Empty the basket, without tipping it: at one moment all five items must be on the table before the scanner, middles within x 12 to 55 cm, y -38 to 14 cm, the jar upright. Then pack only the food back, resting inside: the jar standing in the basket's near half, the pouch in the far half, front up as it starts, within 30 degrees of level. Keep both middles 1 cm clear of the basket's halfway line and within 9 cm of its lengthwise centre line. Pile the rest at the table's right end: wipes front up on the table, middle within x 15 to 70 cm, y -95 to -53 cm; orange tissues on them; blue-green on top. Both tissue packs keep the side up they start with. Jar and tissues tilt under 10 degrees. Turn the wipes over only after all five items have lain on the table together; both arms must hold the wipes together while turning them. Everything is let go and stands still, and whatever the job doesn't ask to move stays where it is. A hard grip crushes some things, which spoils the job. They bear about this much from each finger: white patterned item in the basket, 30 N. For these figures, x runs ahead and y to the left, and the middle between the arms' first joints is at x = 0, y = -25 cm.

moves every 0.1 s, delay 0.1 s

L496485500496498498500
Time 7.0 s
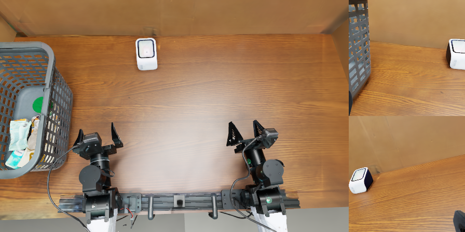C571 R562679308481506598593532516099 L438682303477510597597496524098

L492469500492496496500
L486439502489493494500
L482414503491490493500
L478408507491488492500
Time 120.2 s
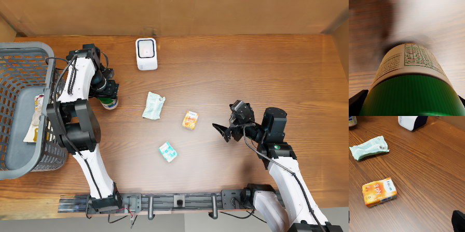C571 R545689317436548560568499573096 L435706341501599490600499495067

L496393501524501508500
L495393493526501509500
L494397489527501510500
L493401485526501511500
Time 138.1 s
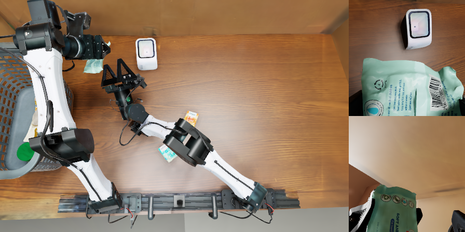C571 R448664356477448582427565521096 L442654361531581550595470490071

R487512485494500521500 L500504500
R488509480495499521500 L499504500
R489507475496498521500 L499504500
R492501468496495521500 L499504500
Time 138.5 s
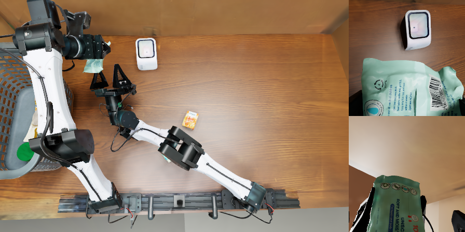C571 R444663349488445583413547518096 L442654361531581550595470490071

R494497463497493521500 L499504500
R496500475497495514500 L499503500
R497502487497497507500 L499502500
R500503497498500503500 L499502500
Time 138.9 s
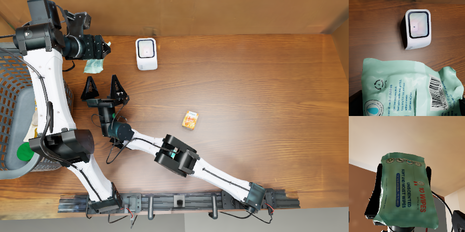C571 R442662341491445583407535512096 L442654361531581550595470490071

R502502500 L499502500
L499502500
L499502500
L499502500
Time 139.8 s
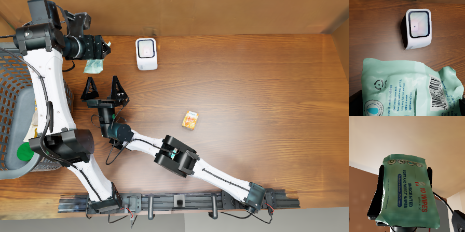C571 R443662342492446584407533513096 L442655361531581550595470491071

hold
R499502499
R499502499
R498502499
R498500501 L503506497
R498498503 L506512493
R497498505 L509512488
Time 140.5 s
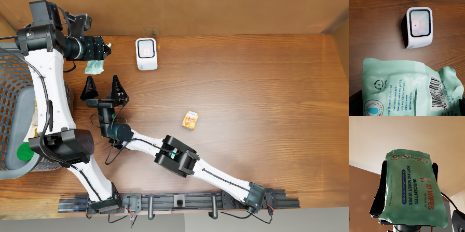C571 R443661342493445583406532513096 L442659361531582548595469491071

R496498506 L512506486
R498497505 L513504484
R500498505 L512507486
R500503505500500499495 L507503491
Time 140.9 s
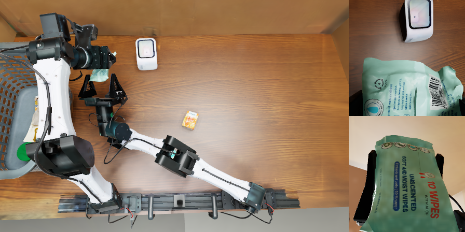C571 R442659342493446584406532513096 L445664356531582548595469491071

R500504505500500498495 L504497495
R500505505500500498492 L502492499
R500505505500500498492 L502491499
R499505504500500498492 L502490499
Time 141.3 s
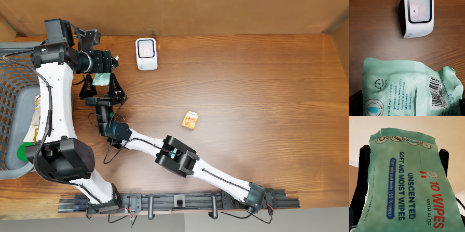C571 R442659342493446584406532513084 L446665355531582548595469491071

R498505502500500498492 L502492499
R499503501500500498492 L501495500
R500500501500500499492
R500500501500500499492 L502498500
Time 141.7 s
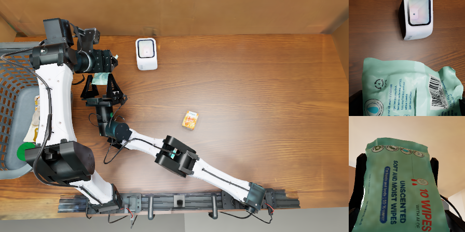C571 R442660342492446584406532512074 L446664355529582549595471492071

R499500500500499499492 L503498500
R499500500500499499492 L503498500
R499500500500500499495 L502498500
R499500500500500499495 L502498500
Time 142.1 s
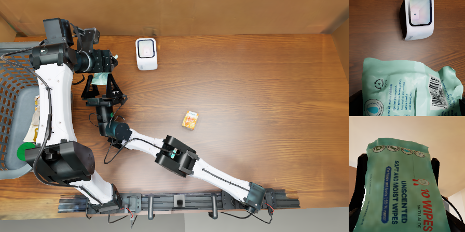C571 R442660342492446584406532512073 L446664355529582549595471492071

R500500500500500500506 L503498500
L503498500
L502498500
L502498500
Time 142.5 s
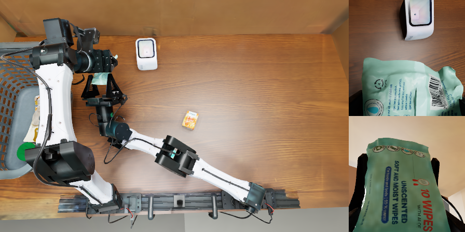C571 R442660342492445583406532512073 L446664355530582549595471492071

L502498500
L502498500
L502498500
L502498500
L502498500
L502498500
L502498500
L502498500
L502499500
R503496506501501496500 L505493507501502495500
R506492513502501492500 L509488513502502491500
R509488518502502489500 L512484519503503488500
R510488521502502487500 L514484522504503486500
R511489522502503486500 L515484523504503485500
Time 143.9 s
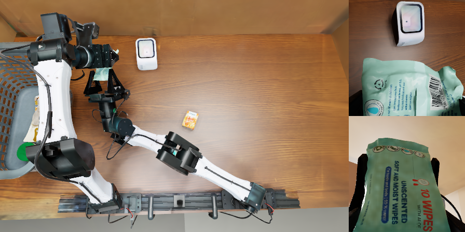C571 R444656346488443581410540515073 L449659359538577551592462489071

R512488523503502485500 L515484523504503484500
R514486524504502484500 L517481525505502483500
R515485524505502483500 L518479526506502481500
R518483526506502481500 L520477527507502479500
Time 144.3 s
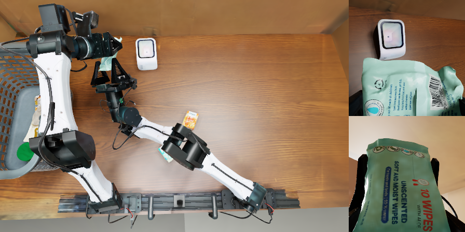C571 R449651355477442578419556519073 L454652368552565556583446485071

R521482527507502479500 L523475527508502478500
R524480527509502478500 L525472527509502477500
R526479526510501476500 L526471526509501475500
R527481523510500474500 L526474525508501473500
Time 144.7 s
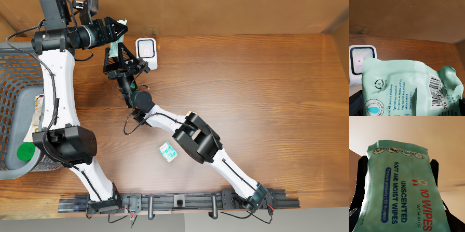C571 R459643365465441573436572527073 L464641377568540562566429474071

R525484520510498472500 L524478522506499472500
R527481516511497471500 L523476518505497471500
R528478512513495470500 L523471514505495470500
R531473507514494468500 L524466510504493469500
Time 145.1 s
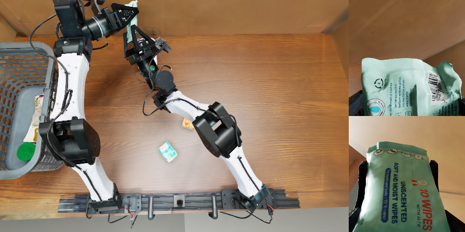C571 R471638374447448567461585534073 L474633385577508563540417461071

R533472503515492467500 L526464507504492467500
R538473500514493466500 L529466505503492465500
R541476498514493466500 L531470504501492463500
R544481496512495465500 L534476503500494462500
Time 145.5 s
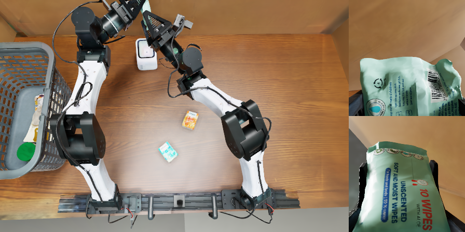C571 R485626374426463556489589544073 L485619385571474565514414451070

R546487496511497465500 L536483503499496461500
R547493495510499465500 L537491503497498461500
R545495493510499466500 L535493501497498461500
R542491489511500467500 L532490496498498461500
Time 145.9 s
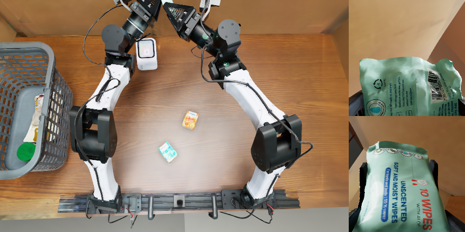C571 R503621373416492554522586546073 L501615383560450562482416449070

R540487485513500468500 L529487492499497461500
R539486484514501469500 L526485489500498462500
R537484484515502470500 L523484488500498463500
R534483484515503472500 L520483488500499464500
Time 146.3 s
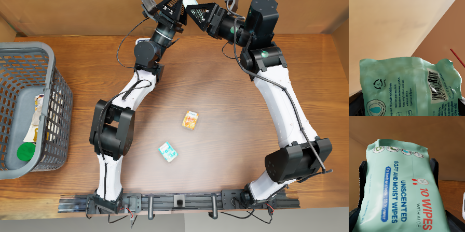C571 R517619368418516556546576546073 L514614378547435560459424450070

R532483483515503472500 L518482487500500465500
R528485483515504473500 L515485487500501467500
R527486484514504474500 L512488487499501468500
R525489485513505476500 L510493489498502470500
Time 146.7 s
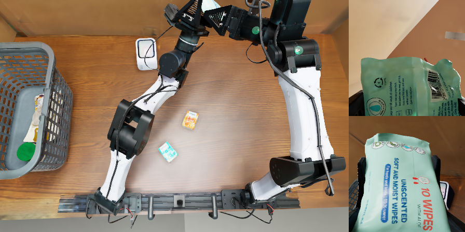C571 R528615360427532560564561546073 L526609371532423555438439450070

R525489486512505477500 L509496490497503472500
R524491487510506478500 L508498491497504474500
R523491488510506479500 L508500492496504476500
R523491488510506480500 L507501493497504477500
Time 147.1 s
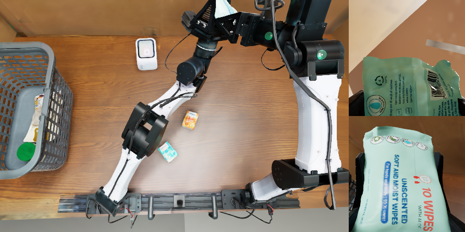C571 R536614354437543565577547544073 L534606365520417553425453454070

R524492487509506480500 L508503493497505478500
R517493492508505484500 L501505498496503483500
R510495497507502489500 L494506503496501487500
R505495501507501492500 L489506507496499490529
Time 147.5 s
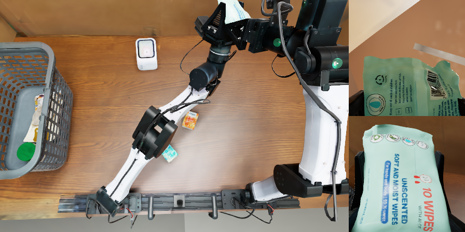C571 R541613350445547569583537542073 L539605361512415551418462458077

R503496502506500492500 L489507508496499491529
R503496502505501494500 L490511509495498492515
R503493502506501495500 L491515512494497494500
R502492502505501497500 L491516513494497495500
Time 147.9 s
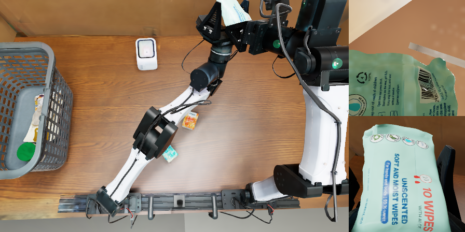C571 R541614351446549569584532543073 L537603360509414550415467459098

R501492501504501498500 L493515513495497496500
R501493500503501499500 L495515512495497497500
R501493500 L497512509496498499500
R499493499 L498506505
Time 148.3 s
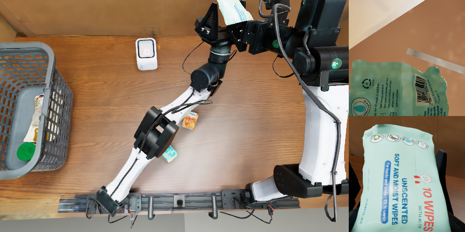C571 R542613351448549570586530542073 L537606363506416554415468459098

R498494498 L499502502
R498495497
R499497498 L502501500
R499498498 L502501500
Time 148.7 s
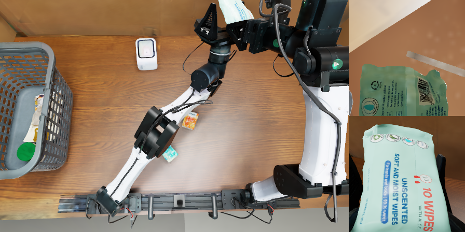C571 R542612351448548571586529543073 L536606363505416554415468459098

R500498498
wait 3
L501502500
hold
hold
L500497498
L499496498
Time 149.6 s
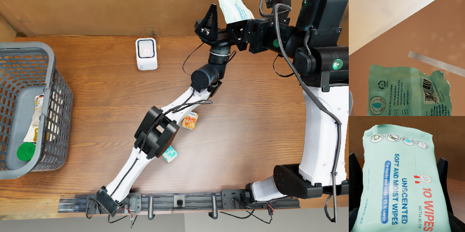C571 R542612351448548571586529543073 L537608363506417555415467459098

R507500484 L499497498
R515502469 L499497499
R526509456499502499500 L499497499
R535514453500504497500 L499497499
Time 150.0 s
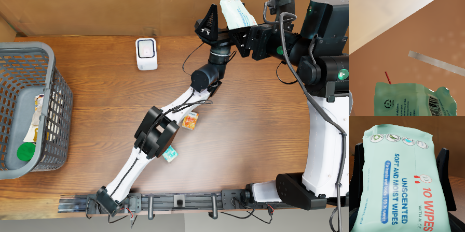C571 R547611340450547573587529541073 L537607363507416555415466459098

R542529468499509493500 L499497499
R545541484499513489500 L499497499
R547551497497517487500 L496497500499498505500
R552556502495520486500 L493497502497496511500
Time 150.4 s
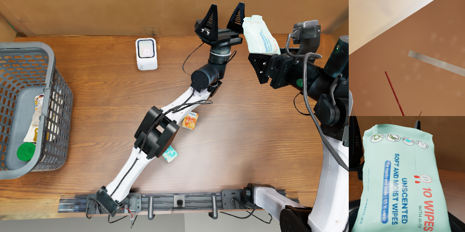C571 R560620331464548580593521529073 L538610364510418556416463460098

R555558503495521485500 L487496501496494516500
R556560502496522485500 L479488499498492518500
R553565501496520486500 L472487494499490523500
R550569499495518487500 L470493491498489528500
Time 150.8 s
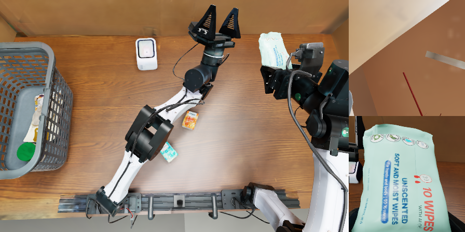C571 R575636332487550586599509510073 L533612365523426564429443459098

R544573499494515490500 L469501487497488531500
R539576499494512492500 L468505484498488533500
R533578498494508494500 L466508482498488534500
R528580497493506496500 L465511480498488534500
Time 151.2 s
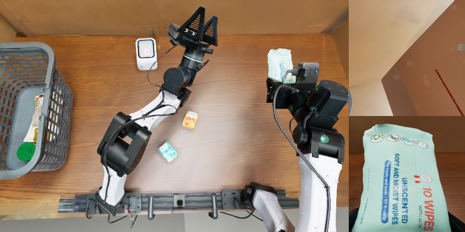C571 R586656332501550587600502498073 L522617361540444573458418461098

R522580497493503497500 L463513478499489534500
R518580497494502498500 L462515476500489535500
R517582497493501499500 L460518475500489535500
R515587496492500501500 L459520475500490536500
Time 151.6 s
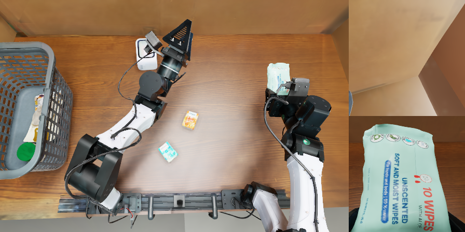C571 R593676334506548588600498494073 L509626354549467581493406466098

R513589495491499502500 L458521474501490536500
R511589493491498502500 L457523473501490536500
R508585492491498503500 L457525472501491537500
R506581490491498503500 L456527473501491537500
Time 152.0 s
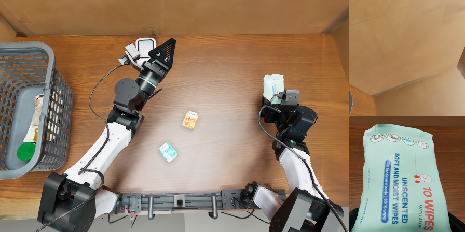C571 R598699335507548587600497494073 L494636346549492587530408474098

R502572489492498503500 L455527472502491537500
R500565487492498503500 L454529472501492538500
R497557486492499503500 L453531472500492539500
R496551486492499503500 L452530472501492539500
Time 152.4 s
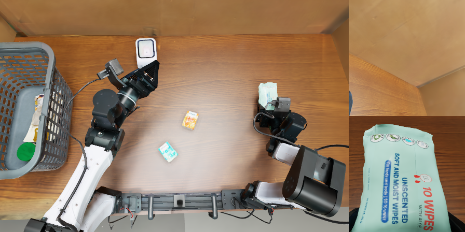C571 R599712336506549587600497495073 L480646337542512590559421483098

R496538486492499503500 L452530472500493539500
R496528486493499502500 L451532472499493540500
R497519488495499502500 L451532471498493540500
R497519488495500502500 L450532471497494540500
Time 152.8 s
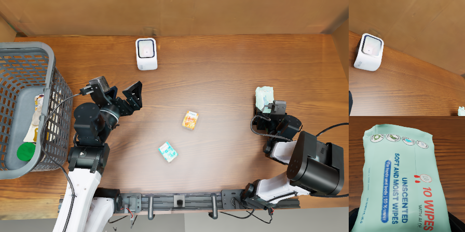C571 R599717335505550586600498495073 L461658324525532592587450494098

R497520487494500502500 L449531471496494540500
R497519487494500502500 L449531471496494541500
R498515490495500502500 L456528473496495537500
R499508495497500501500 L460526477495495534500
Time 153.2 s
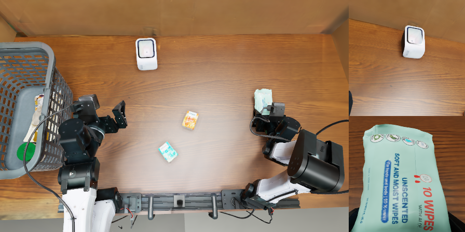C571 R599721333505553584600499495073 L446666314506541591598482502098

R499505497 L473518486496497524500
R499503498 L484512494497498516500
R499502499 L491507498497499509500
L492508499497498506500
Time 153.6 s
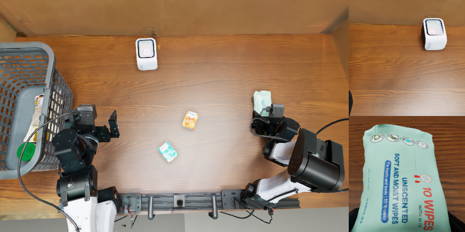C571 R598722332505554584600499495073 L443667312501541591600496501098

L492508499497497505500
L493507499497497504500
L494507499497497503500
L496506500
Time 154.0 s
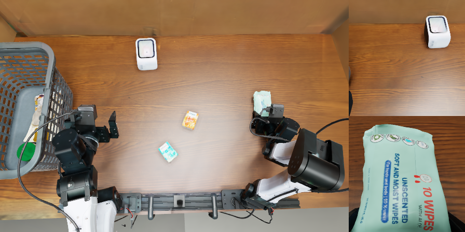C571 R598722332505554584600499495073 L442668311498542591600499503098

L497504500
L499502500
hold
hold
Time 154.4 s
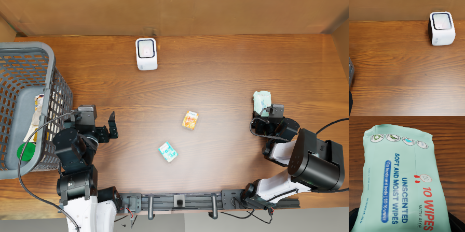C571 R598722332505554584600499495073 L441669311496544590600500504098

hold
R501500500500500500522
R501500500500500500522
R500500500500500500512
hold
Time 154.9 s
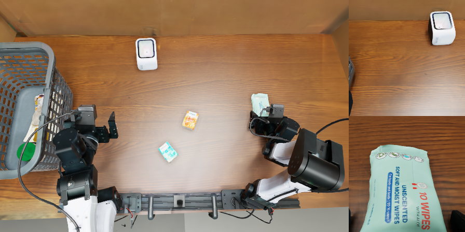C571 R598722332505554584600499495094 L441669311496544590600500504098

hold
hold
R501484494
R501468489
R498444491502500498500
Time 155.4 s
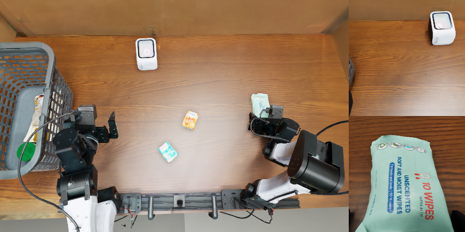C571 R597719328503561579600502494094 L441669311496544590600500504098

R494434493503499497500
R476440503497500498495
R462444516492502499495
R447454519485505500493
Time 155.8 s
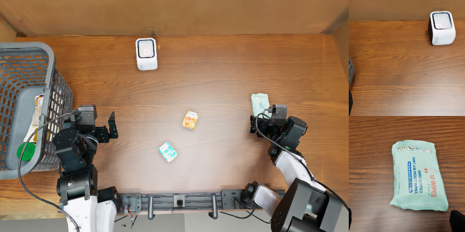C571 R587708324497570571600505499090 L441669311496544590600500504098

R445460517482510501495
R444463514481514500493
R443468512481516501495
R439474509481517501494
